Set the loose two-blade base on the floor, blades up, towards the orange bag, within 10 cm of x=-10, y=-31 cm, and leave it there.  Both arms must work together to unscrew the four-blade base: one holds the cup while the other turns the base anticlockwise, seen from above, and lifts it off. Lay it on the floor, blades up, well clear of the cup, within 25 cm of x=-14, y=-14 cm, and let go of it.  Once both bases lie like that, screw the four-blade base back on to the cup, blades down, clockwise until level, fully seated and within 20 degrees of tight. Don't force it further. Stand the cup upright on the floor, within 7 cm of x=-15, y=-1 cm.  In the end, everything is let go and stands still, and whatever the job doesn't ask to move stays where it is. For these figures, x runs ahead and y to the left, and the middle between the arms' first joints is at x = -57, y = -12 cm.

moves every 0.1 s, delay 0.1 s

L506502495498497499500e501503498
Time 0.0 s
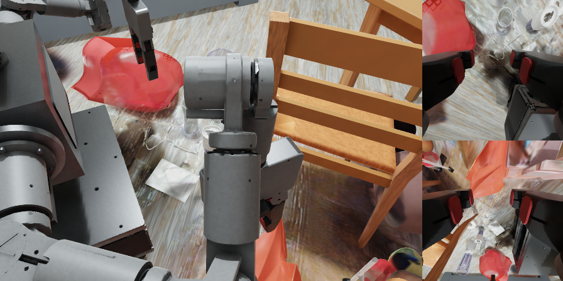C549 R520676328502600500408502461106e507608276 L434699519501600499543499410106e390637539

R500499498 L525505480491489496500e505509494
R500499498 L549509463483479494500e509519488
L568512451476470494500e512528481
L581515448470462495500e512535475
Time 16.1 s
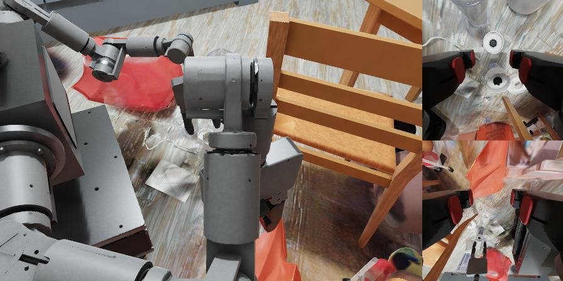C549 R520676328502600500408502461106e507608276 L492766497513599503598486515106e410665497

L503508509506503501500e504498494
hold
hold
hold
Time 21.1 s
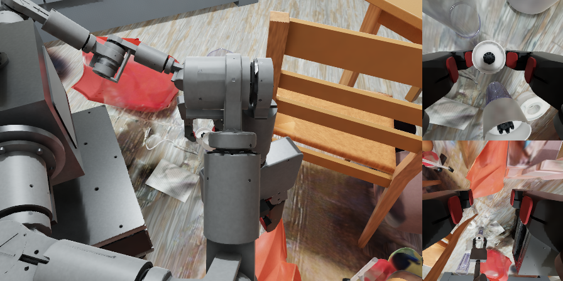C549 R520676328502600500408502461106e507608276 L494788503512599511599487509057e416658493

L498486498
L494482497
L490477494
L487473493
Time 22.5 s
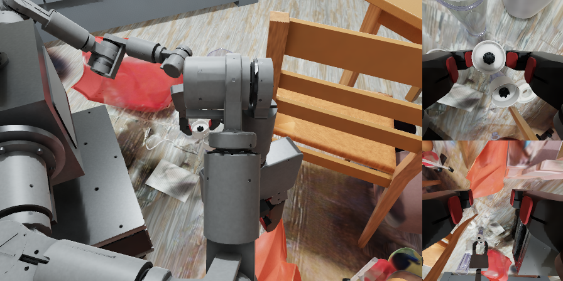C549 R520676328502600500408502461106e507608276 L489771498513599506599487510057e408663505

L488439492475494496490e475496540
L495421498476497492490e473494539
L497423503481500490490e475494532
L498446505489501492490e482496521
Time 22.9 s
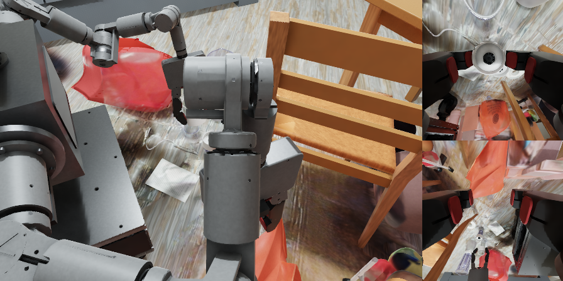C549 R520676328502600500408502461106e507608276 L486741496523593472596483522057e398662519

L498478502496500496490e491499509
L499496500
hold
hold
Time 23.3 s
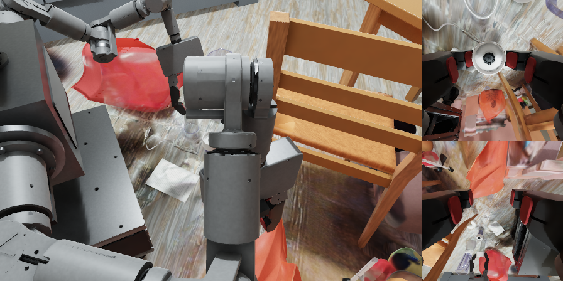C549 R520676328502600500408502461106e507608276 L485735497526591469595480522057e395661523

hold
L500501491498501500490e500502499
L499506466493504498490e496510495
L496509435485507496490e489522491
L493508407477508495490e483531485
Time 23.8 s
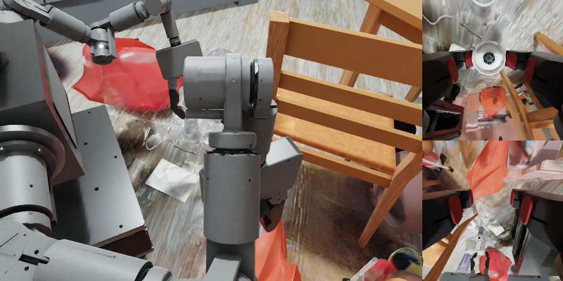C549 R520676328502600500408502461106e507608276 L485737488526588461596480520057e393664522

L491498389472508493490e477536481
L488483381468506492490e470540477
L488466386464502491490e464541473
L491450401463497491490e458540470
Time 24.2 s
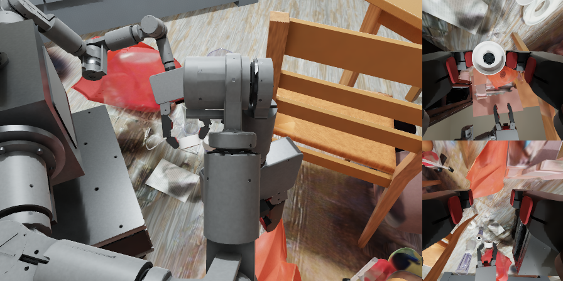C549 R520676328502600500408502461106e507608276 L480731436530556423595477521057e380680512

L496440423463492492490e454535468
L501436447465489493490e454530468
L506440472469486495490e455523469
L509449493473485498490e459517472
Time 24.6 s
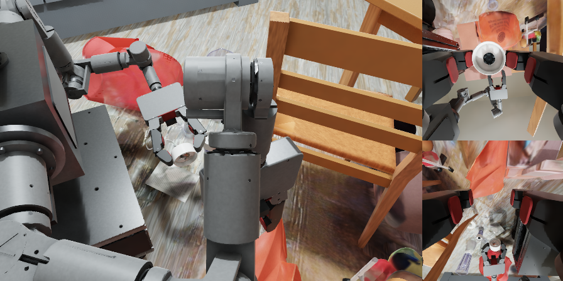C549 R520676328502600500408502461106e507608276 L481706412547509412588483545057e363693500

L509462506478486500490e465512476
L508474510485489500490e473507482
L505486508491493500490e484504489
L502495504496497500490e493501496
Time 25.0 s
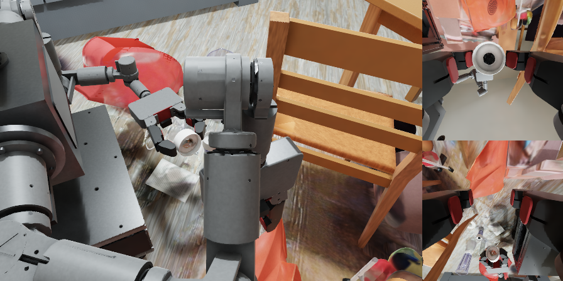C549 R520676328502600500408502461106e507608276 L484695414559490420580494560057e352697492

hold
hold
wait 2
R496503504501501502500e501502501
R485511517504503509500e502510504
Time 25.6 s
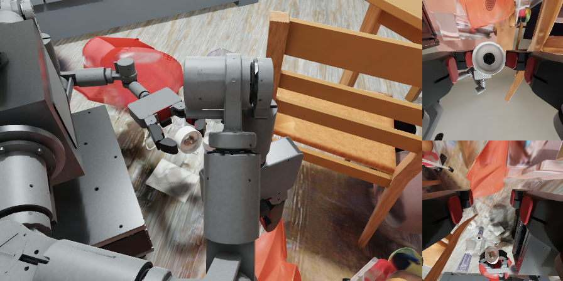C549 R520676328501600500408501461106e507609277 L484694415561488421579495561057e351697491

R469519534507506517500e504520509
R455524550510509525500e505529512
R445523562513513532500e504538513
R442518571514518538500e501545513
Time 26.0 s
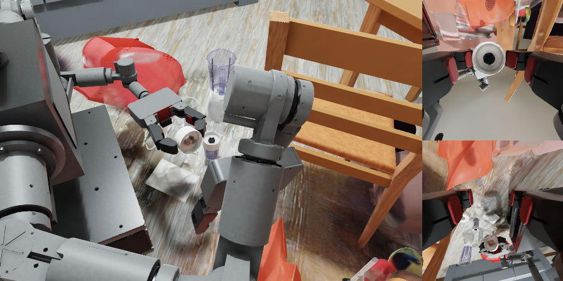C549 R506684343474596513407479471106e508618280 L484694415561488421579495561057e351697491

R445509576513521542500e498550514
R456502578511524544500e494552515
R471498575509526545500e490553513
R487498568506527544500e485552509
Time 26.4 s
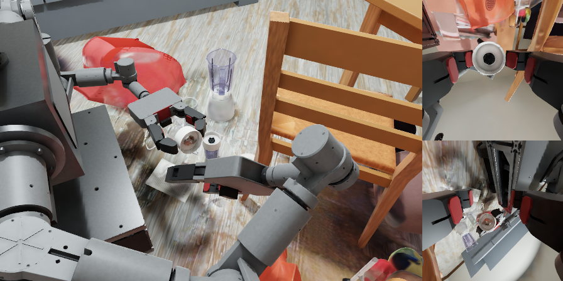C549 R485687375434561544429430491106e506638285 L484694415561488421579495561057e351697491

R502502559504527541500e482549506
R513508548501525537500e481544504
R519514535500521531500e482535503
R517515523499516523500e486526502
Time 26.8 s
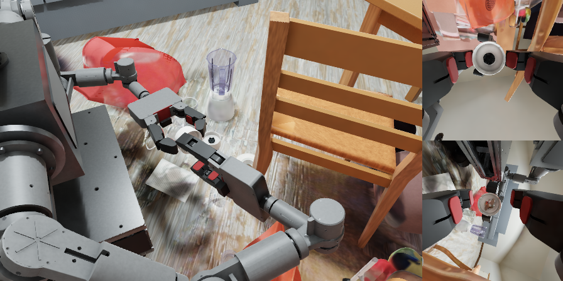C549 R487689398433519572478403505106e500657288 L484693415561488421579495561057e351697491

R511510512499510514500e491516499
R504504504500504506500e496506500
hold
hold
